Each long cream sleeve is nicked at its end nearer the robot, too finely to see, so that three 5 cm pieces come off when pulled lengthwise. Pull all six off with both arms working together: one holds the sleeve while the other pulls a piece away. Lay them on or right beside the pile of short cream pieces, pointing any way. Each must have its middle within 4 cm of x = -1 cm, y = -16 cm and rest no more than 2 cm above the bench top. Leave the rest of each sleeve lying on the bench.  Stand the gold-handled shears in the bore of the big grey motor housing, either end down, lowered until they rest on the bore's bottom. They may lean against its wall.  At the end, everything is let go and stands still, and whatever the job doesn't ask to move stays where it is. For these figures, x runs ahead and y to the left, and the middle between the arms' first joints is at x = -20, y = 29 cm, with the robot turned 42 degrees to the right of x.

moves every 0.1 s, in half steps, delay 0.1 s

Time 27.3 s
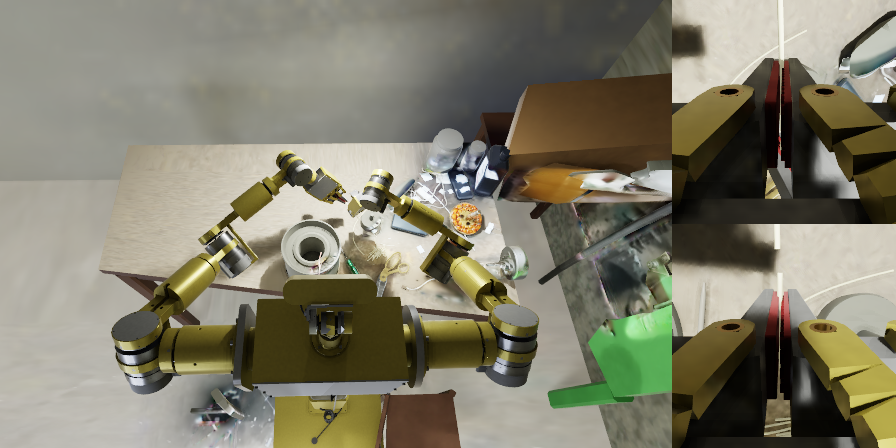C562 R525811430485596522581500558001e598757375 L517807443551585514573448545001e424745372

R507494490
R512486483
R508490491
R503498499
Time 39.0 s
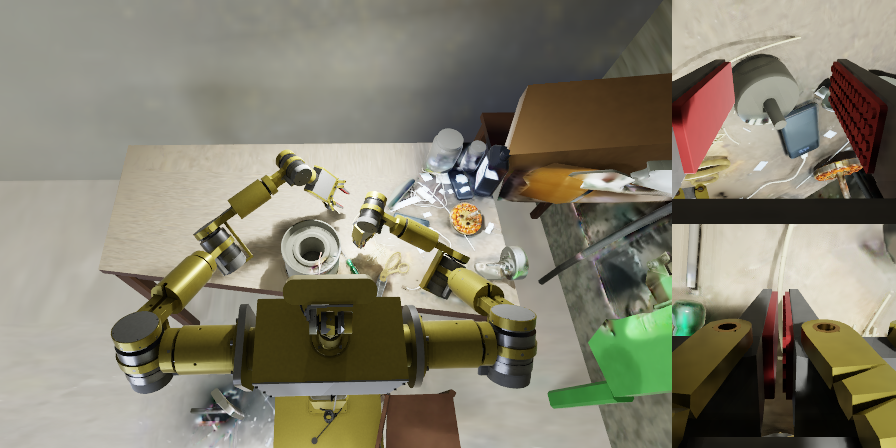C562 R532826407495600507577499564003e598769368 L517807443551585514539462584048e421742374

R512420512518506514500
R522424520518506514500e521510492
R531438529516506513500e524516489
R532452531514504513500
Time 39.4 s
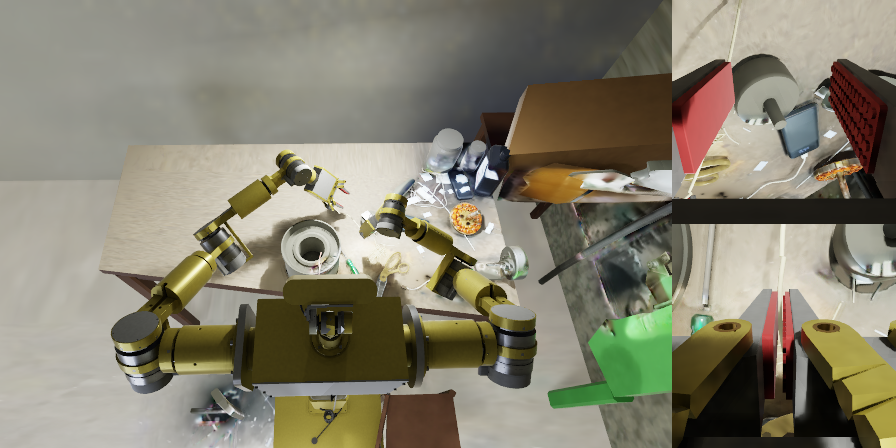C562 R535811409486597520580499561003e603770368 L517807443551585514539462584048e421742374

R531466529513504510500
R527476523510504507500
R515490511506502502500
R503498503
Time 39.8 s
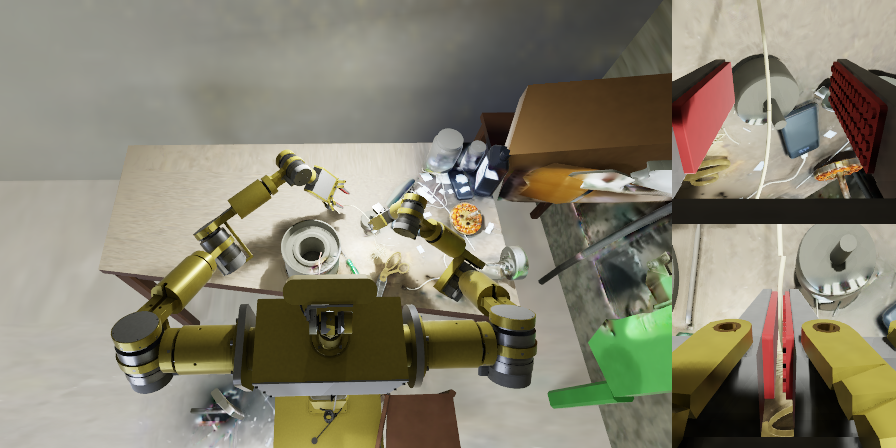C562 R541803415480593529581499558003e610772366 L517807443551585514539462584048e421742374

hold
hold
hold
R494488498
R486474496
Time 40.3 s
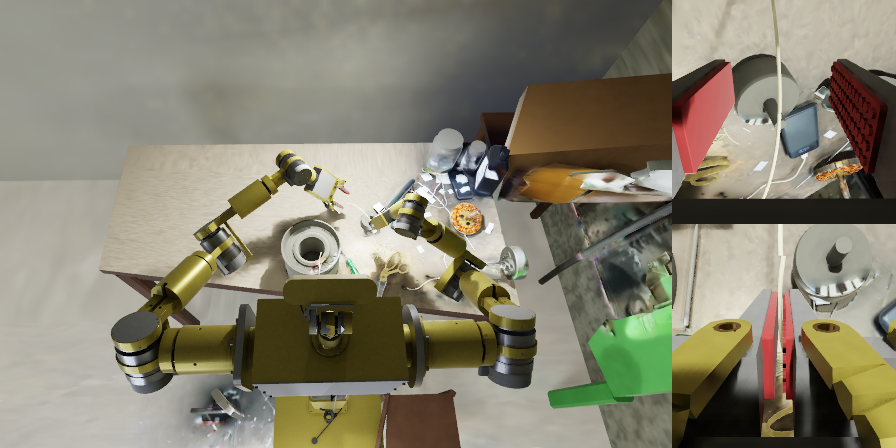C562 R541802416480593530582499558003e610771366 L517807443551585514539462584048e421742374

R481468498
R481468498
R484470497
R484472497
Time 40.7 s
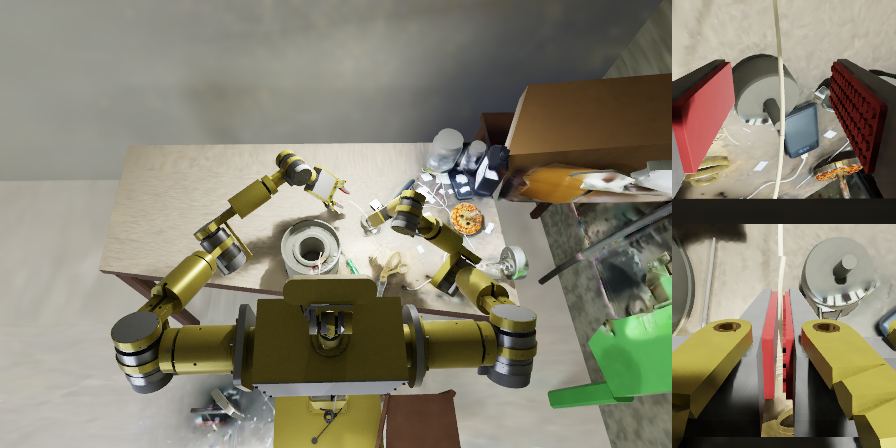C562 R538797415479593531581499558003e606769369 L517807443551585514539462584048e421742374

R489484500
R497494501
hold
hold
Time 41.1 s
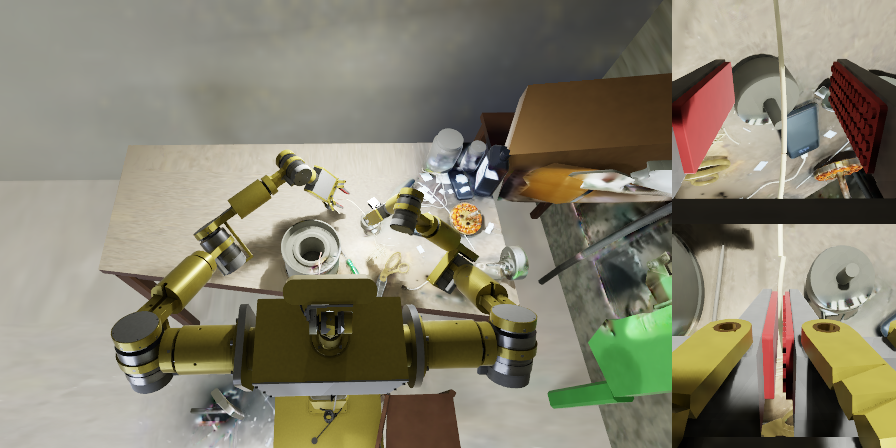C562 R536793415479593531581499558003e603766370 L517807443551585514539462584048e421742374

hold
L500498500500500500460
L500498500500500500460
L500500500500500500463
L500500500500500500483
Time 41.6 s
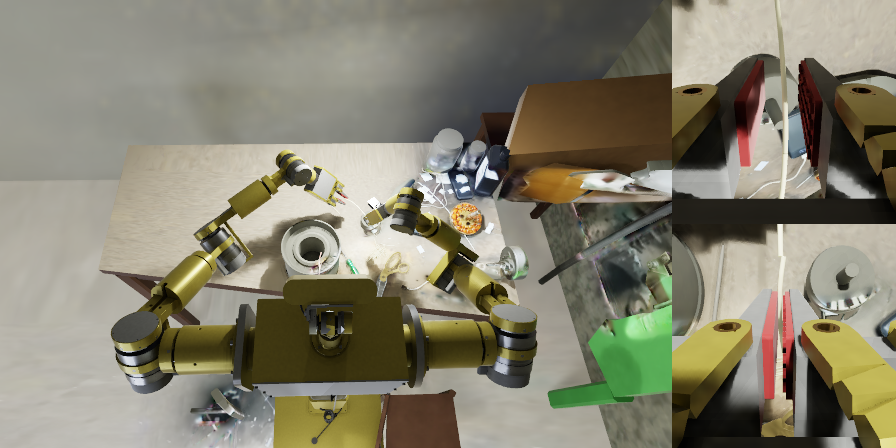C562 R536793415479593531581499558003e603766370 L517807443551585514539462584009e421742374

hold
hold
hold
hold
R499504502500500500511
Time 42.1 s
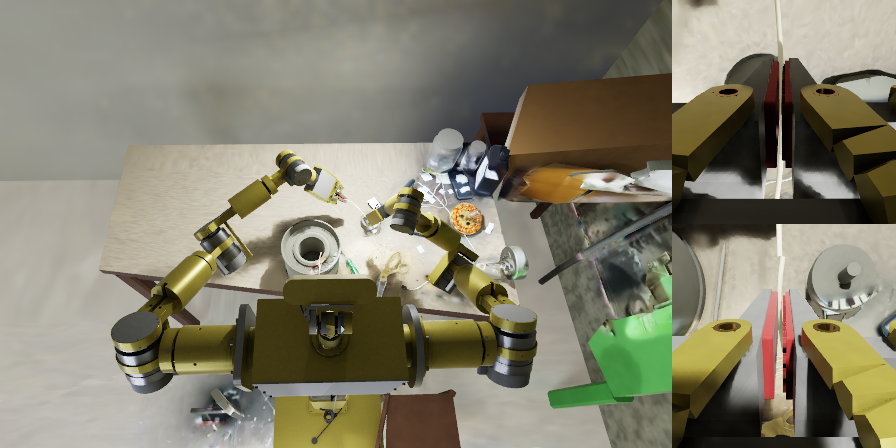C562 R536793414479593530581499559003e603766370 L517807443551585514539462584002e421742374

R497506501500500500511
R497508501500500500508
R499510502
R499506502500500500489
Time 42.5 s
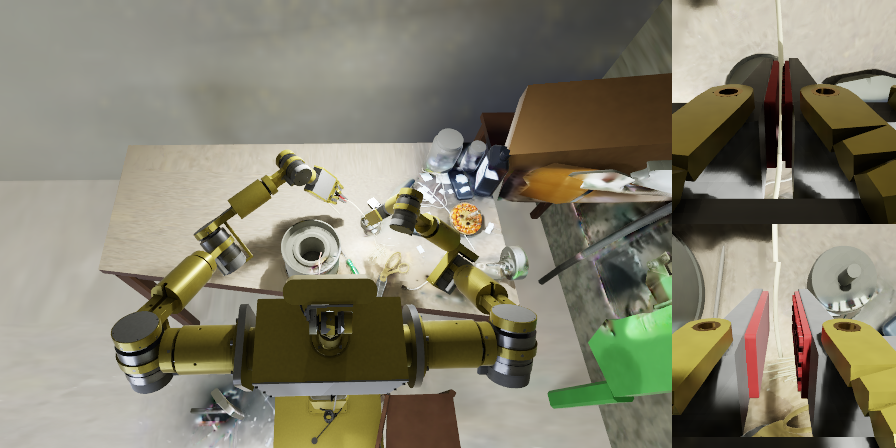C562 R536794415479593531581499558012e603767370 L517807443551585514539462584001e421742374

R500502500500500500489
R500500500500500500495
hold
hold
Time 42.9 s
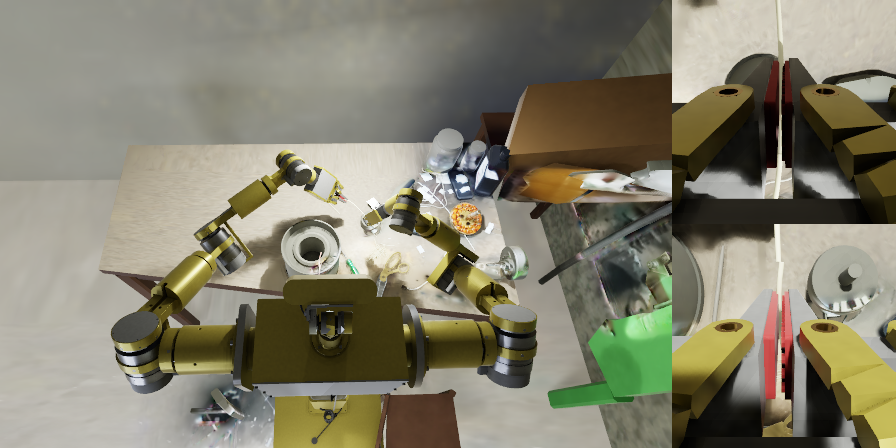C562 R536795415479593531581499558002e604767370 L517807443551585514539462584001e421742374

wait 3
R502500496
R505502493
R505502493
R505502493
R505500493
R504500495
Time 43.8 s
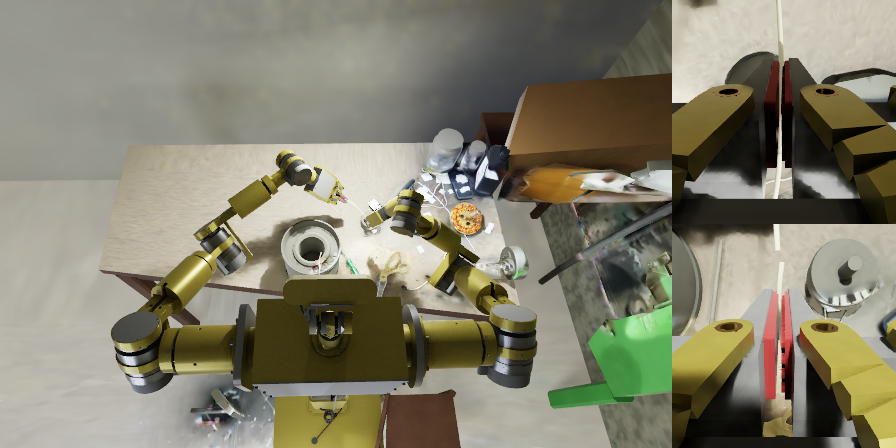C562 R537795414480593530581499558002e604768369 L517807443551585514539462584001e421742374

R507494490
R512486483e491506496
R507490490e491506496
hold
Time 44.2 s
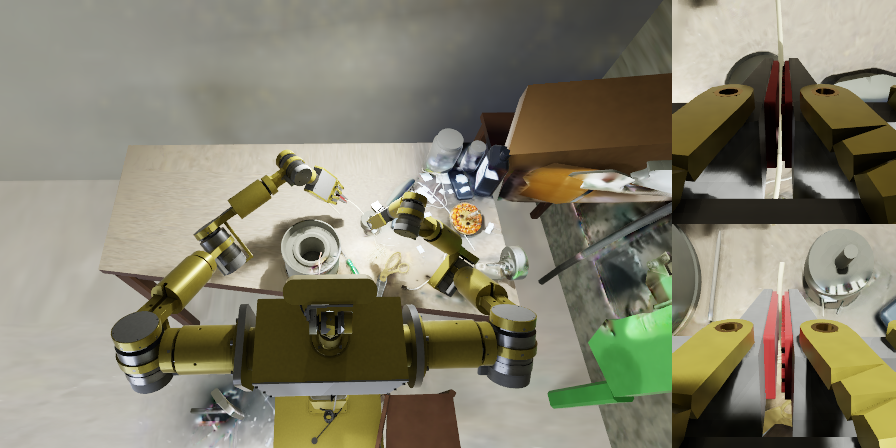C562 R539794411480593530582499558002e604769369 L517807443551585514539462584001e421742374

hold
hold
R506526502497500501499e512512492
R523588508492502499499e539540469
R548656505489502495499e568566442
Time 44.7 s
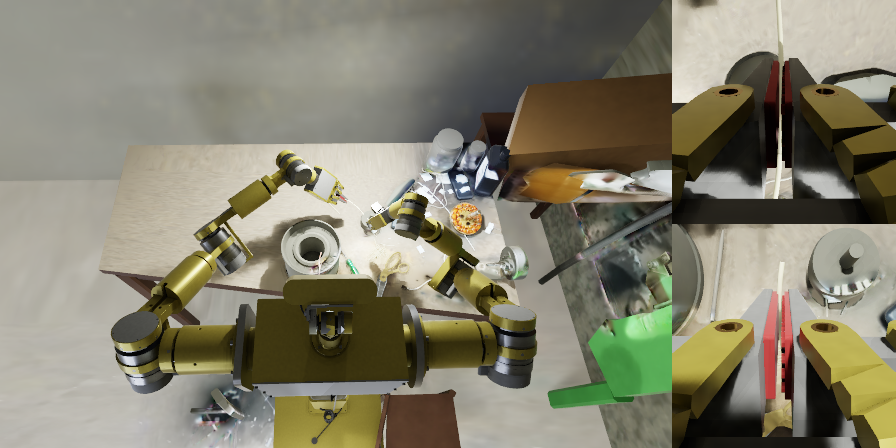C562 R539798412479593529581500558002e606771366 L517807443551585514539462584001e421742374

R568690494489500491499e583572425
R574682480490500489499e576560424
R555624478492500492499e552536446
R527552488e520514478
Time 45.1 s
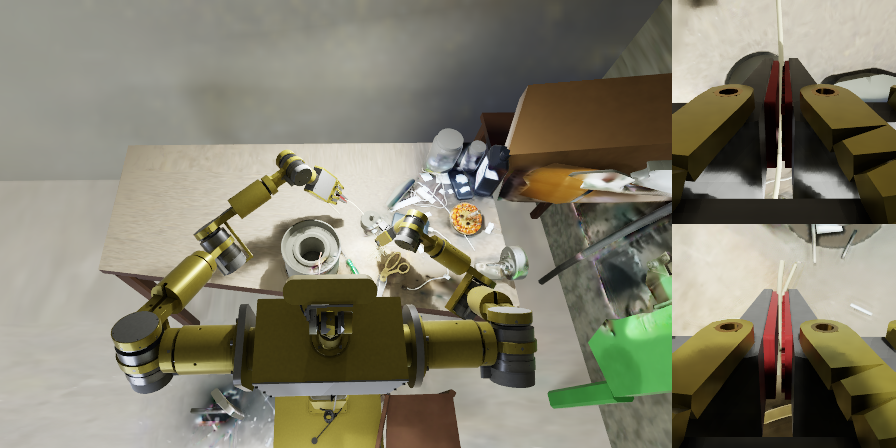C562 R551833410484596523581500558002e620783354 L517807443551585514539462584001e421742374

R505510498
hold
hold
hold
R500500500500500500529
